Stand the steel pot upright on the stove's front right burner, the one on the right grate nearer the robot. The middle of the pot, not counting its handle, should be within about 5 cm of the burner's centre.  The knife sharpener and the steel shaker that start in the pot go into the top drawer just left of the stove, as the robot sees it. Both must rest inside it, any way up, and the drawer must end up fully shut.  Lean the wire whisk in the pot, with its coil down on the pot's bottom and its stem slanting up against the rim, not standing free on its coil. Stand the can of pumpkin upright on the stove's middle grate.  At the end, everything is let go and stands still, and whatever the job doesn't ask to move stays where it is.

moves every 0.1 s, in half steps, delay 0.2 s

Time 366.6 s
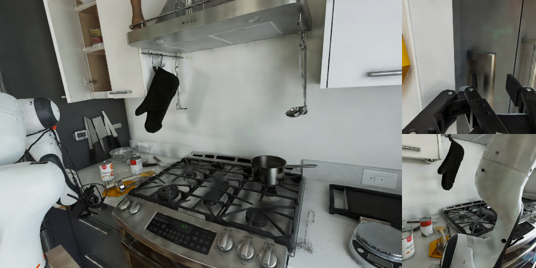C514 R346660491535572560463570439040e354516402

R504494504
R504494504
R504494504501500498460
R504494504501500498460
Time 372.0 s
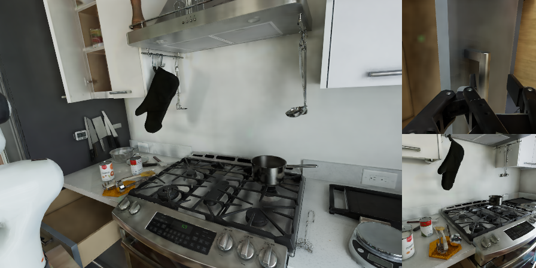C514 R310659431537571560464571439043e335505379

R497504501
R488486488
R480470472
R493432470501504507500
R510394471501506512500
R549364491499510520500
R578348505498516526500
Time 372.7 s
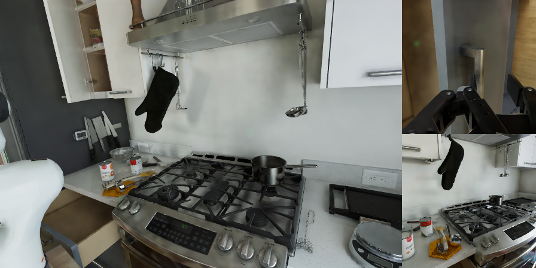C514 R308653428535573559459569440043e340498377

R574382508498512521500
R588384512497514523500
R589384510497514525500
R594376513497516528500
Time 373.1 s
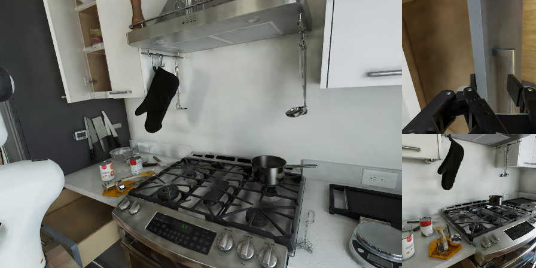C514 R316637431531577556448563442043e351486372

R600364518498516530500
R593372515497514528500
R582386510497510523500
R555420498498504513500
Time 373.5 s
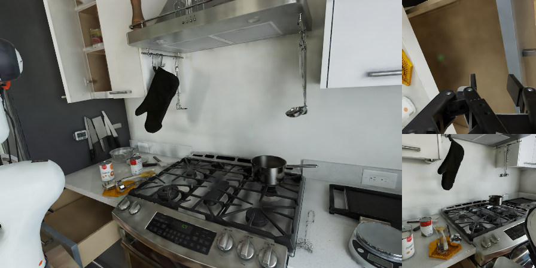C514 R330620436523583551431551449043e368474363

R531454491
R513480487
R506494487
R504500493497494496500
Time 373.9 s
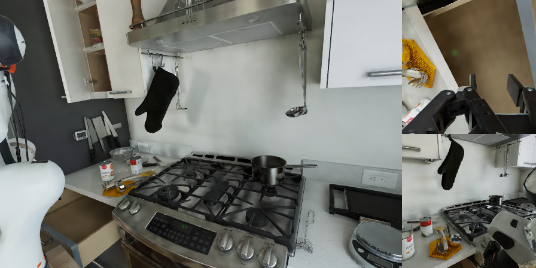C514 R335612436520584551427548451043e377469356

R503498495497494496500
R501496498
R503496499
R502496501
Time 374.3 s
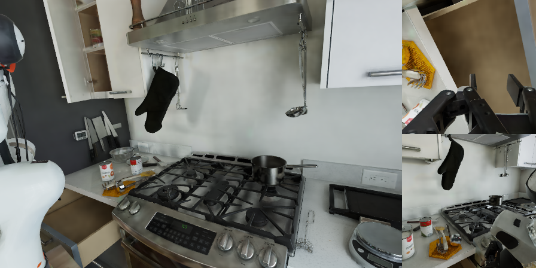C514 R335612436520584550428548449043e377469355

hold
hold
hold
hold
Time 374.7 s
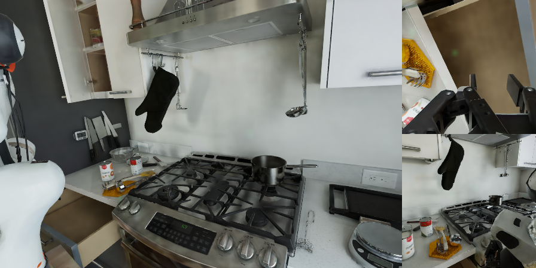C514 R335612436520584551429548448043e378468355

hold
R503500504500502500500e499500502
R510500516500506500500e498502508
R520498537498510499500e497504514
R532496561496516500500e497508525
R546492587494522499500e495512538
R562494613491528500500e494516553
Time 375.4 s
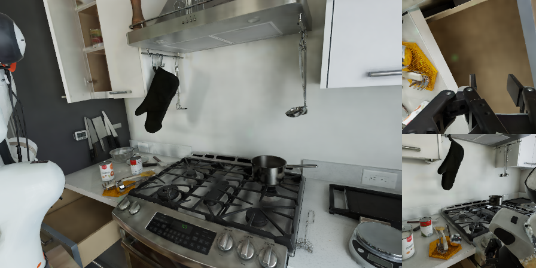C514 R338611438522585549427547451043e378468355

R580500631488532501500e491522567
R599506647487536503500e492528583
R620510658487538505500e496534594
R642512664486540506500e501540601
